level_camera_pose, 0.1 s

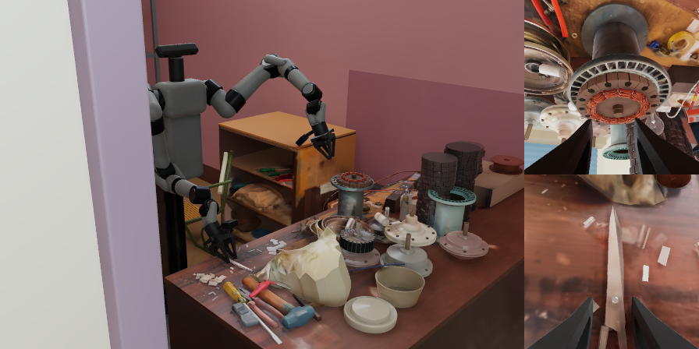R -106 857 1519, 53 71 -47, -66 0 -75, 31. L 261 599 1854, 37 91 -16, 43 -2 90, 33. Camera 871, 0 34 94, 100 0 0
R474714630553571453434500425031 L565650714537591484543498590033

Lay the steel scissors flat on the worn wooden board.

R473715630553571453434500425029 L565650714537591484543498590034
